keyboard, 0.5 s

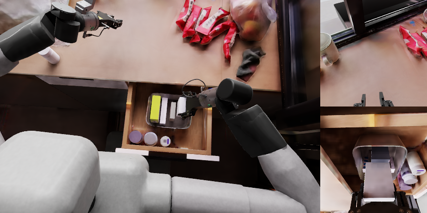R 83 731 165, -48 88 6, -11 0 -99, 59. L -174 661 492, 34 74 58, 85 3 -53, 32. Camera 759, 0 98 22, 100 0 0

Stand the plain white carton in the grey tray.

R> f67 x3 L> x1
